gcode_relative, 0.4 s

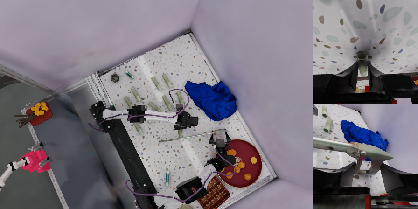R 570 -184 100, 47 88 -9, 84 -41 36, 72. L 387 -31 20, 3 1 -100, 92 -40 2, 25. Camera 219 -13 1434, 9 13 -99, 84 -54 0

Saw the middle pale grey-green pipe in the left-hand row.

T1 G91 G1 X-22.9 Y22.6 Z-4.9 A1.6 B2.3 C1.9 S30.4
T2 G91 G1 X0.0 Y0.4 Z0.0 A0.0 B0.0 C0.0 S0.0
